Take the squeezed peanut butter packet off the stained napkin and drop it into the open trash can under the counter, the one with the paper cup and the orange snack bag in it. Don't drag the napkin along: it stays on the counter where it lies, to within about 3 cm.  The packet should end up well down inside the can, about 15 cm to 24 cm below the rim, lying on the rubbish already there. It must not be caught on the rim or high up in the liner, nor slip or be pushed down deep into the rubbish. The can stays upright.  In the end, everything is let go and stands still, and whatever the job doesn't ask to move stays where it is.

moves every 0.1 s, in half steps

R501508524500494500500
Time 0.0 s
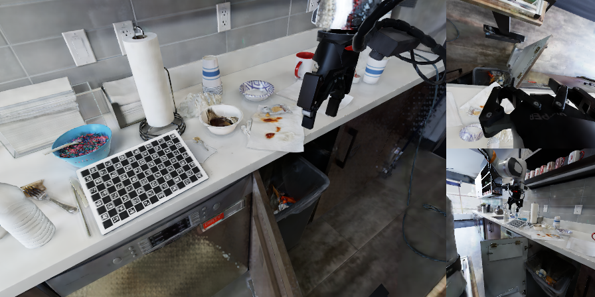C542 R544578349493599484426485434088e632486277

R501518547503486500500
R503532589504474501500
R502544626507466502500
R501556657508458500500
R498562674508454500500
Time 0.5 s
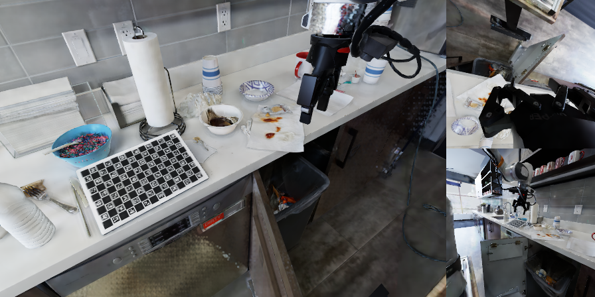C542 R545585364494599486438486423088e626487286

R495566682510450499500
R494568687510448499500
R494566687510446499500
R494566687510446499500
R492564688510446499500
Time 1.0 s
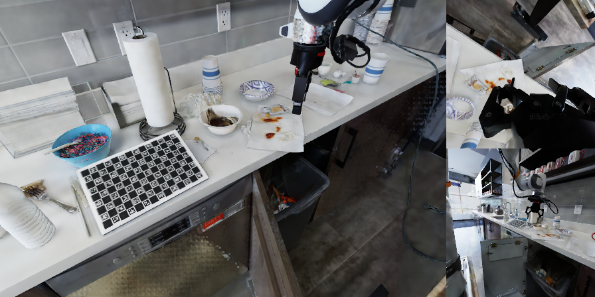C542 R546595391497599489462489408088e613491305

R494564689510448499500
R492564691510448499500
R493566692510448499500
R493566692511446500500
R495568691511446500500
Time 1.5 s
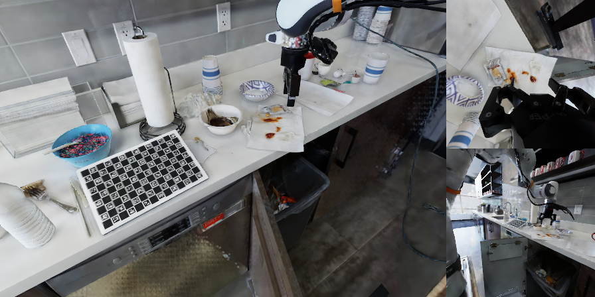C542 R547608425499600495496495400088e603506327

R494562675510452499500
R493556660507456499500
R491544626504464499500
R490532602504470499500
R492516566501480499500
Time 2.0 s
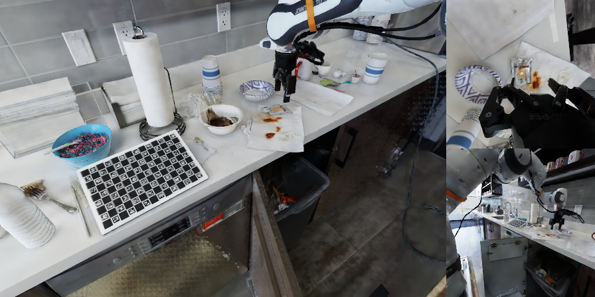C542 R547618448500600499519499402088e598523343

R492506541501488499500
R495498521500494500500
R498496513
R501496507
R503498506
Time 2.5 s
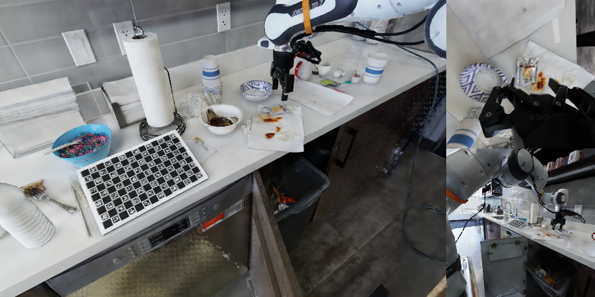C542 R546618452499600500521500402088e598528345

R503500506
R501502504
hold
hold
hold
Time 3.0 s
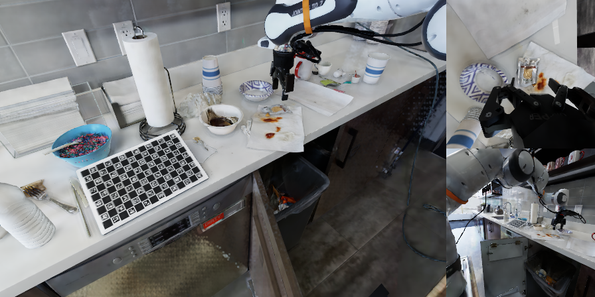C542 R546618453500600500522500403088e598529347

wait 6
R499524499
R496548499
R496550499
R494558500
R491554505503502500500
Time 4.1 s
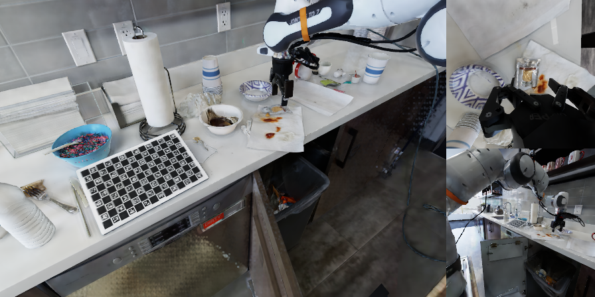C542 R546625451501600497522497403088e597532348

R493548507
R491542508506504500500
R490536510507504502500
R491524508507504502500
R491522505506504500500
